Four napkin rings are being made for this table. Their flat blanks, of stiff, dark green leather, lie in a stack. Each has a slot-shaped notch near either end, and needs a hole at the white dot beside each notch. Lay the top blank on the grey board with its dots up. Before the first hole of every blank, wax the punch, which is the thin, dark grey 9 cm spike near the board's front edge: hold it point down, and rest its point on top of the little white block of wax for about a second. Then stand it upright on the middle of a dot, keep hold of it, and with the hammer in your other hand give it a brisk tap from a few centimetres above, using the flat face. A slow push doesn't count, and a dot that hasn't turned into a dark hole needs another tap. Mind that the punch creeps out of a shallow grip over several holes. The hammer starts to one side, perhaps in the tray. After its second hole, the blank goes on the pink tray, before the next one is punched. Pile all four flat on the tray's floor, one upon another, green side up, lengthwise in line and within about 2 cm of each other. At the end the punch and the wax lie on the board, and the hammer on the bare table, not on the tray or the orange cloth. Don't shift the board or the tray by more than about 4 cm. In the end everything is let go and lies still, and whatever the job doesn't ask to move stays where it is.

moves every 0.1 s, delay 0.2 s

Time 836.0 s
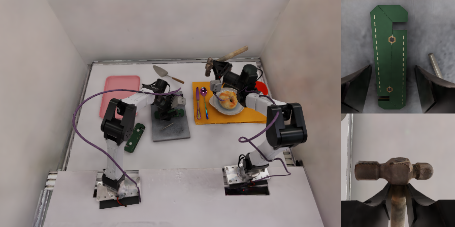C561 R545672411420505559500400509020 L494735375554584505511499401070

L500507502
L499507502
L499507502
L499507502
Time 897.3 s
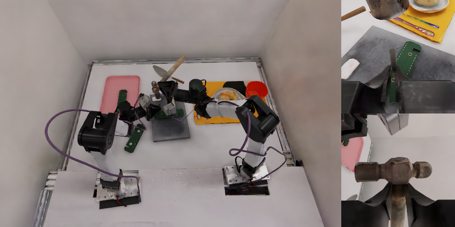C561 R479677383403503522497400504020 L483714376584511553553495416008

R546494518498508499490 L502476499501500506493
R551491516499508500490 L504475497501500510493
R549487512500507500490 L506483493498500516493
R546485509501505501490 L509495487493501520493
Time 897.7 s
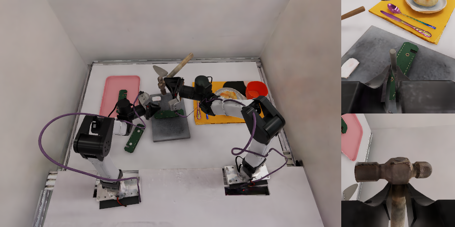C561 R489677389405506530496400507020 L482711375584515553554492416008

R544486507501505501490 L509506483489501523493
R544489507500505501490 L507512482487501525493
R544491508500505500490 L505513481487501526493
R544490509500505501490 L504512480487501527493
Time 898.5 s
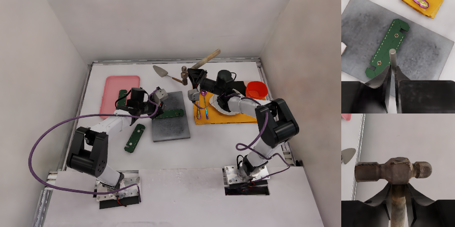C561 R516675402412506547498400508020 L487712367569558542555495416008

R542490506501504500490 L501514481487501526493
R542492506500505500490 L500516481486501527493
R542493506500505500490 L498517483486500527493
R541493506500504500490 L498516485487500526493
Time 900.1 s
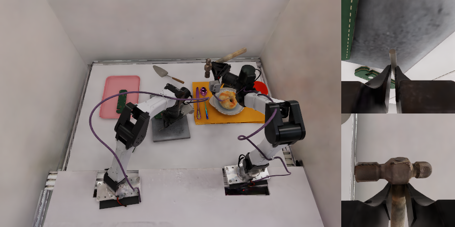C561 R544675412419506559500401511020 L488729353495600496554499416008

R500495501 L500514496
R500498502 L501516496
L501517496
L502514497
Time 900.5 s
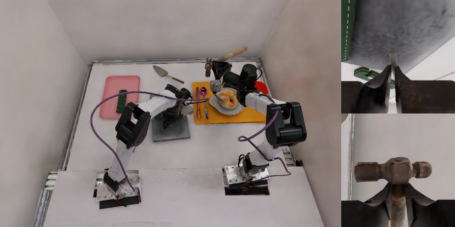C561 R544672411419505559500400509020 L488731353494600496554500416008

R501502501 L502514497
R501502501 L502514497
L502513496
L501511496
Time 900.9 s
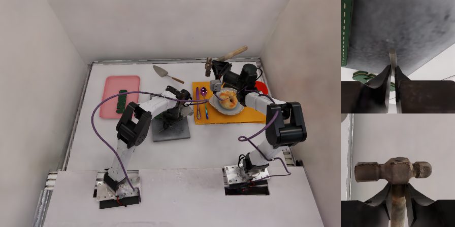C561 R545672411419505559500400509020 L488733353494600495554500416008

L502509496
L501507496
L501507496
L501507496
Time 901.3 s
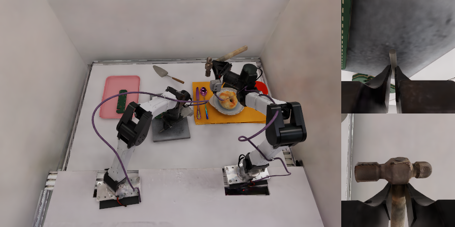C561 R545672411419505559500400509020 L488734353494600496554500416008

L501506496
L502504497
L501502499
hold
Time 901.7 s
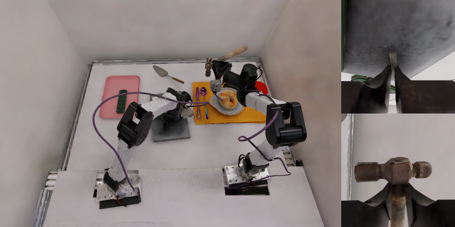C561 R545672411419505559500400509020 L488736352493600495554500416008

hold
hold
L500500500500499500514
L500501499500499501500
L499501499500499501509
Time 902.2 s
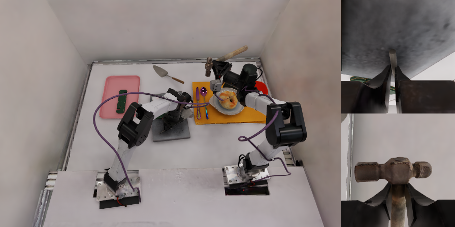C561 R545672411419505559500400509020 L488736352493600495553500415008

hold
hold
hold
hold
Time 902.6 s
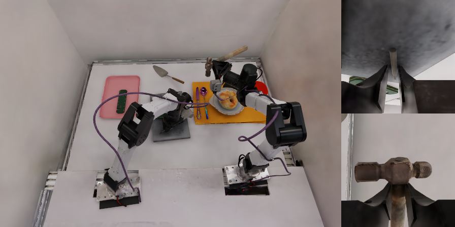C561 R545672411419505559500400509020 L488736352492600496554501416018

hold
L500501499500501501510
L500501499500501501510
L500501499500500500508
hold
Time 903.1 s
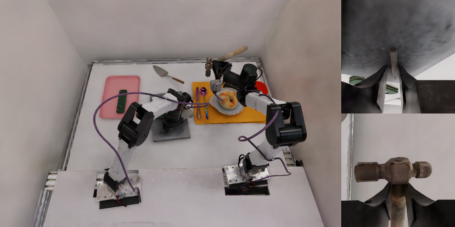C561 R545672411419505559500400509020 L488736352492600496554501416024

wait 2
L500483499
L500465499
L500463502501502497508
L502463506502504494508
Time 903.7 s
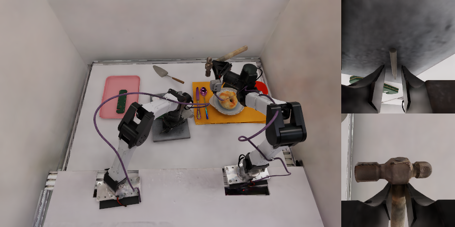C561 R545672411419505559500400509020 L488736351491599496554501416027

L504467513505508487513
L505467520506512482508
L506471528508515477513
L507477534509516474508
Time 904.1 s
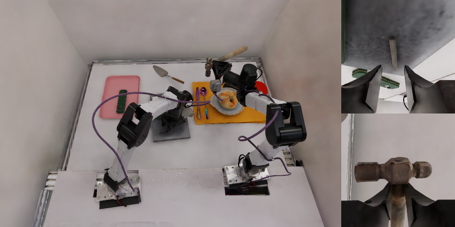C561 R545672411419505559500400509020 L488731352493600496551500414040

L508483537510517473513
L512486538510519472508
L515485538511520471513
L516482537511519472508
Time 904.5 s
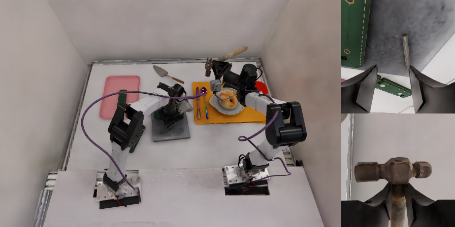C561 R545672411419505559500400509020 L488729358511599500541495409054

L515480531511516476506
L515480527511514478506
L514481523510513480506
L513481521509511481500
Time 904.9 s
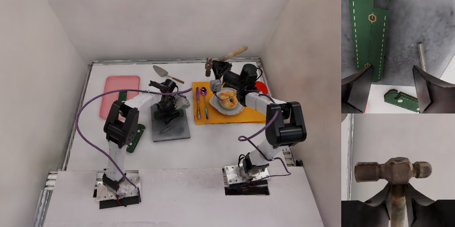C561 R545672411419505559500400509020 L489730366529596501527493404065

L512480521509510482500
L510481519508508484500
L508483518508508485500
L508485517507508486500
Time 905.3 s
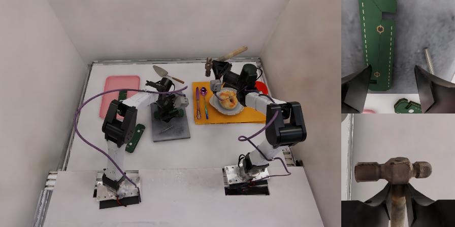C561 R545672411419505559500400509020 L491730370540592502519494402070

L508486515507507487500
L507486513506506489500
L507487510505504491500
L506487509504504492500
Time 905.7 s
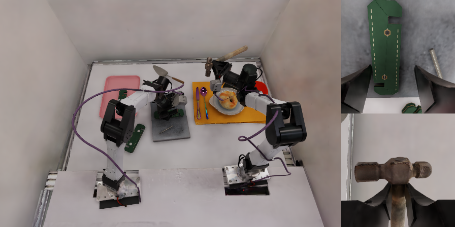C561 R545672411419505559500400509020 L492730373547588503514496401070

L505487508504503493500
L504488508504503494500
L503488508503502495500
L503489506503501496500
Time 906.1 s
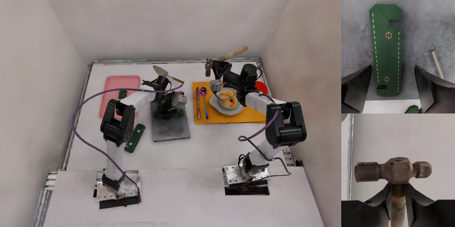C561 R545672411419505559500400509020 L493730374550587503511497401070

L503490504503500497500
L503491504503500498500
L502492503
L501493502
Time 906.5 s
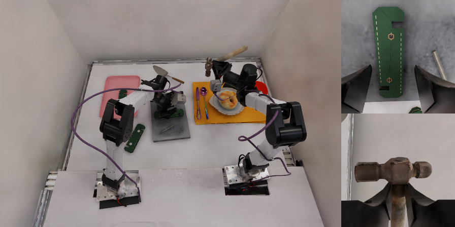C561 R545672411419505559500400509020 L493729375553585503510497401070

L500496501
hold
hold
hold
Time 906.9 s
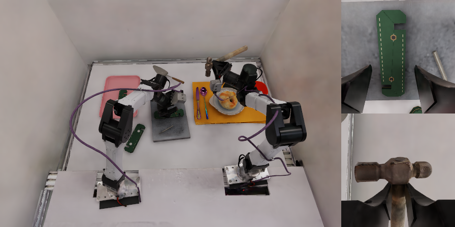C561 R545672411419505559500400509020 L493727375554584505510499401070

hold
L499507501
L499513502500498501500
L499513501
L498518499
L496522497497498502500
L496524496497498502500
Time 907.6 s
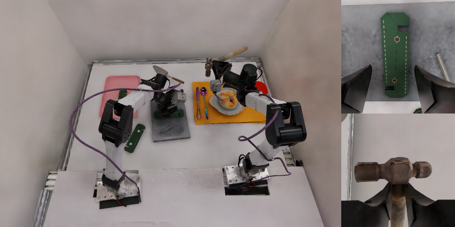C561 R545672411419505559500400509020 L494727377554584507510502401070

L496525495496498502500
L496527494496498502500
L496528494495498502500
L496529494495498503500
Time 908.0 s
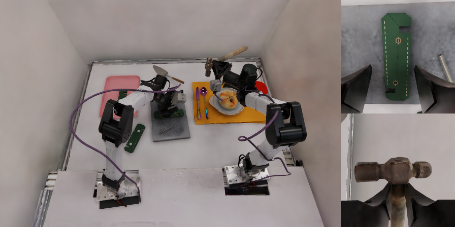C561 R545672411419505559500400509020 L494729377555583508510503401070

L496528494495498503500
L496528493494498503500
L495528492494498503500
L495527492494498503500
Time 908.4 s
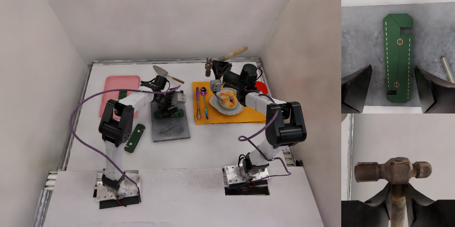C561 R545672411419505559500400509020 L495729378556583509510505401070

L495527491493498503500
L495526492493498503500
L495522492494499503500
L496515494496499502500
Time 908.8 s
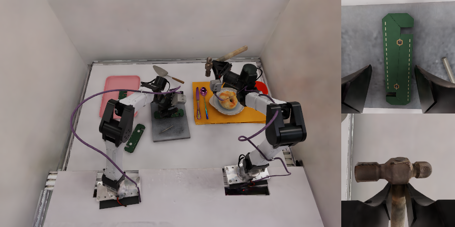C561 R545672411419505559500400509020 L495731378555583509510503401070

L497504498
L498504498
L498504498
L498503498
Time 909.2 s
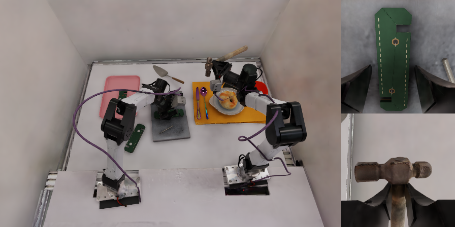C561 R545672411419505559500400509020 L494735376554584506512500401070

L498503498
L498503498
L498503498
L498503498
L498503498
L498503498
L498503498
L498502498499500502490
L498501498499500502490
L498501498500500502462
L498501499500500501469
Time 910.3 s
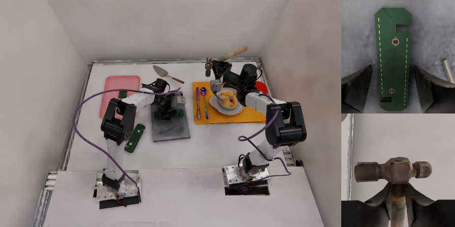C561 R545672411419505559500400509020 L494735376554584506512500401065

L497501499500500501478
L497498500500500501484
L497498500500500501484
L498498499500500501484
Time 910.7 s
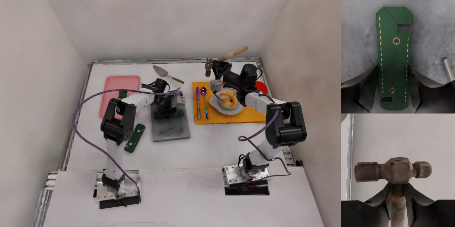C561 R545672411419505559500400509020 L494735376554584506512499401048

L498483499
L499468499
L498463500
L499457502
L493454509503496499490
L486450514505491498490
L474453520506484498490
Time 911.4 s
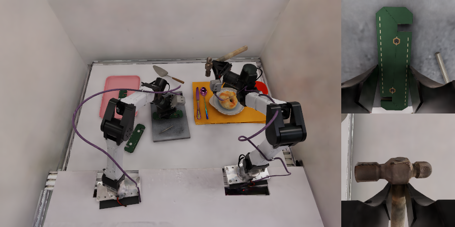C561 R545672411419505559500400509020 L492733374552586502513495401048

L465454526508478497490
L461461527508475497490
L460469526508474497490
L461474527508473498490
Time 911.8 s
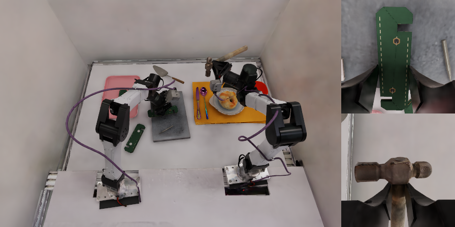C561 R545672411419505559500400509020 L483728377550586509527495404048

L462474529509473498490
L462471531510473498490
L461469533511473497490
L460469533511473498490
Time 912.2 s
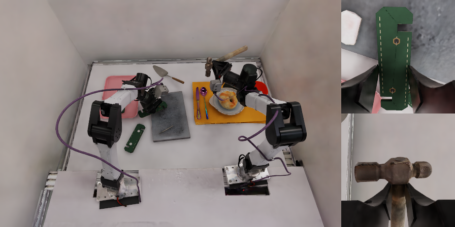C561 R545672411419505559500400509020 L469728381545587521551495414048

L460469533511473498490
L460470533511473498490
L459470532511473499490
L458469532511472499490
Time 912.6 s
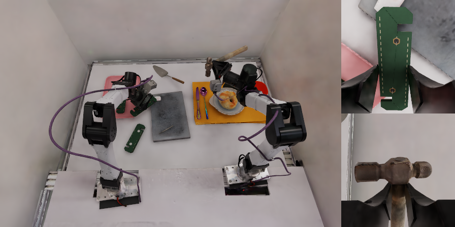C561 R545672411419505559500400509020 L456728387537587533572496430048

L457469533511472499490
L457470533511472500490
L456470535511472500490
L457473536511472500490
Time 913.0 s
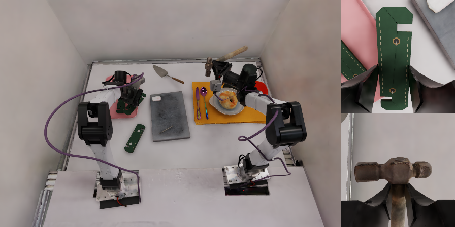C561 R545672411419505559500400509020 L441728392525586544589497455048

L460476537511474500490
L470480533510480501490
L477487529509483501490
L482488527509485501490
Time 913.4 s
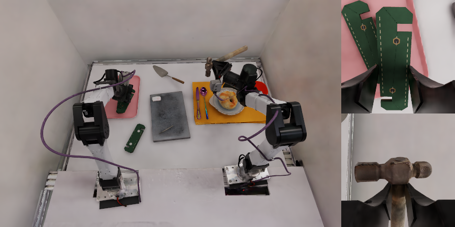C561 R545672411419505559500400509020 L430727396514586550597498475048

L484488527510486501490
L485487527510488501490
L486486525510489501490
L488485523510492501490
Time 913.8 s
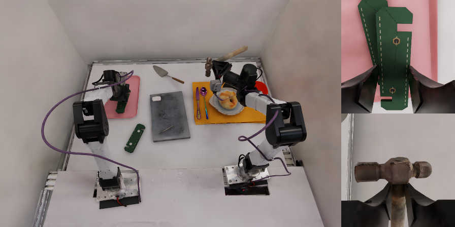C561 R545672411419505559500400509020 L426731397507586551599499488048

L489484522510492502490
L490485521509493502490
L490488519508493502490
L489491518507493501490
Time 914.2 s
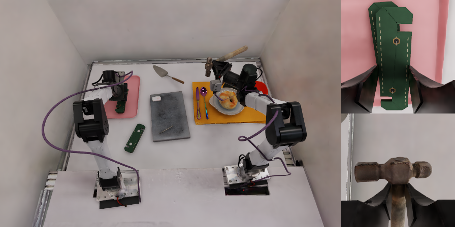C561 R545672411419505559500400509020 L423731400503585553600499495048

L490489517507494501490
L492486516507495501490
L494483516508497502490
L495482516508498502490
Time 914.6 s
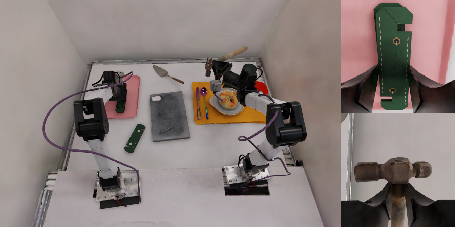C561 R545672411419505559500400509020 L422734400501585553600499500048

L496483516508498501490
L496483515507498501490
L496484513506498501490
L497485511505499501490
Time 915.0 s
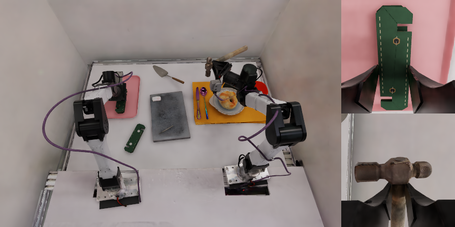C561 R545672411419505559500400509020 L421733401500584554600500501048

L497486510505499501490
L498487509504500501490
L499489506503500500490
L500492503
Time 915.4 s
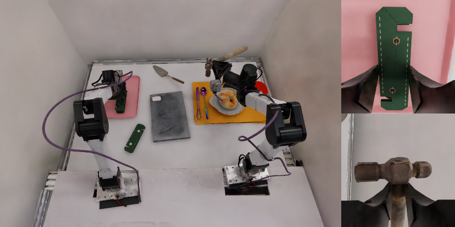C561 R545672411419505559500400509020 L420732403498582557600500502048

L500495500
L500497499
L501497499
L501497499
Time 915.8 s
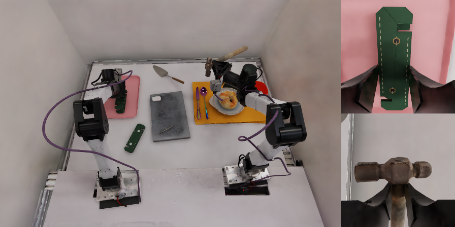C561 R545672411419505559500400509020 L420730404498581558600501503048

L501497499
L501497499
L501498499
hold
L501501498
L501502498
L501502498
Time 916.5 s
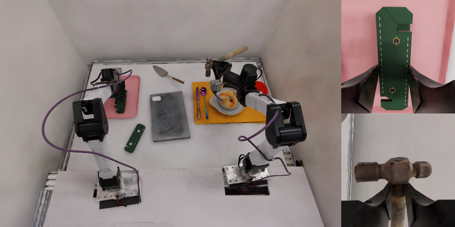C561 R545672411419505559500400509020 L420729405498581559600501503048

L502511497497500500490
L502519495495500500490
L501526493494500499490
L501532492492500499490
L501535491492500499490
L502538490491500499490
L502534491492500499490
L502529492493500499490
L501526493494500500520
L501525493494500500520
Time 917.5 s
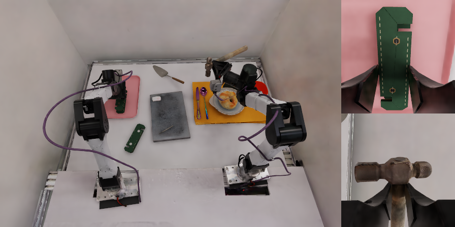C561 R545672411419505559500400509020 L420732404498582557600500503048

L501525493494500500517
L501525493494500500500
L501523493495500500500
L501515495496500500500
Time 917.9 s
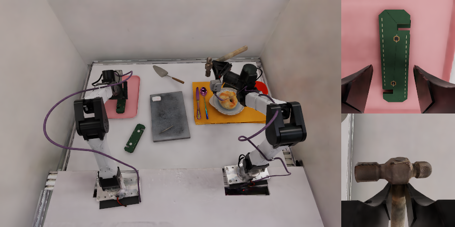C561 R545672411419505559500400509020 L420734404498583556600500503066

L500506497
L500481498
L499461498
L499455499
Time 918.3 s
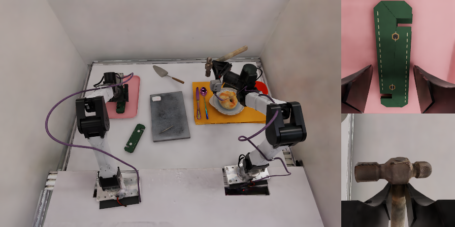C561 R545672411419505559500400509020 L420739402499585552600500502066

L499450502
L502446495503502500500
L505444487503503500500
L509448477503505500500
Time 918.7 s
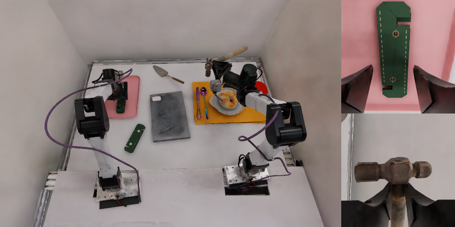C561 R545672411419505559500400509020 L420733402499587550600500502066

L514452471504506500500
L518467461502508500500
L523481455500510500500
L527489454500511500500
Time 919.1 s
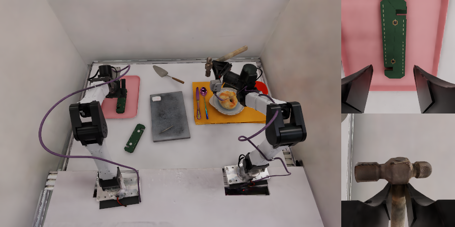C561 R545672411419505559500400509020 L421721396499585552600500502066

L529491455501512500500
L528488458503511500500
L526485463505511500500
L525485464506511500500
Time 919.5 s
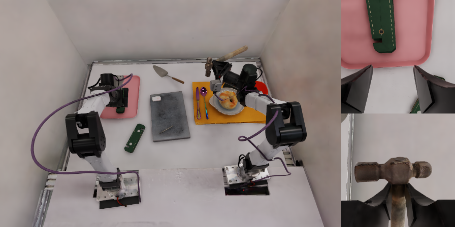C561 R545672411419505559500400509020 L427721380503588548600499495066

L525487464506511500500
L525489462505511500504
L526490462505511500500
L525491462504511500500
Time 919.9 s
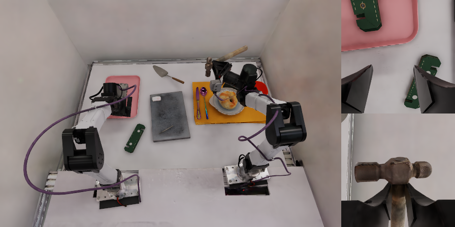C561 R545672411419505559500400509020 L433719367506587549599500488067

L525492461503511499500
L522501463503510499500
L520509465501510500500
L515511473500508500500
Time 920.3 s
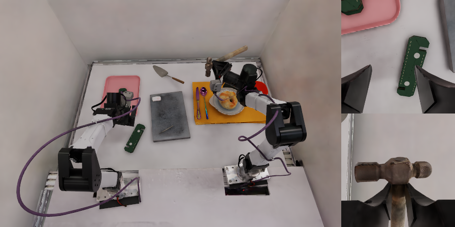C561 R545672411419505559500400509020 L439718356510585551598500480070

L512511484501507500500
L510510491503506499500
L510511493504506499500
L510509494504506499500
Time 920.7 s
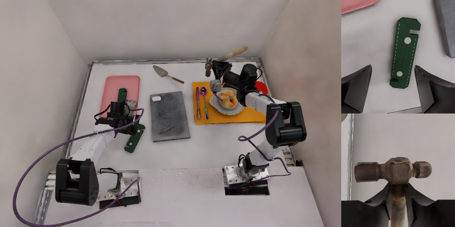C561 R545672411419505559500400509020 L443723346513587549597500475070

L510505497504506499500
L509501500505505499500
L508500500504505499500
L508501499504505499500
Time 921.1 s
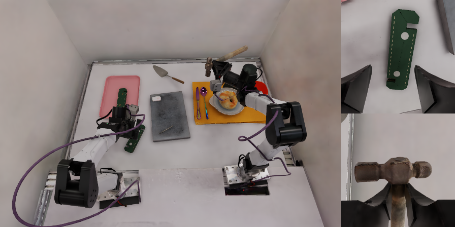C561 R545672411419505559500400509020 L444727344514587548596499474070

L508502498503506499500
L509504497503506499500
L508502498503506499500
L508499499504505500500
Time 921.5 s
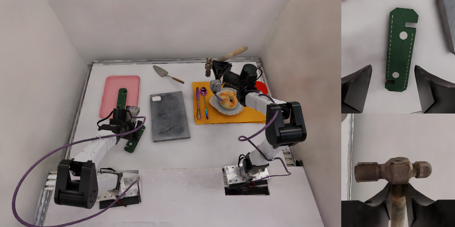C561 R545672411419505559500400509020 L444729343514586548596499473070

L507496501504505500500
L507495502504504500500
L505496502503504500500
L505496501503504500500
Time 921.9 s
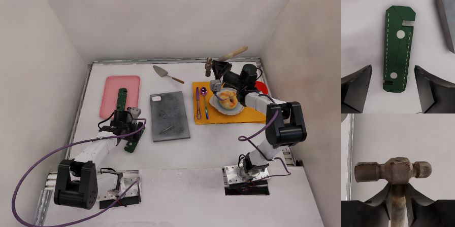C561 R545672411419505559500400509020 L445730342515586549596499471070

L504497500502503500500
L503498500
hold
hold
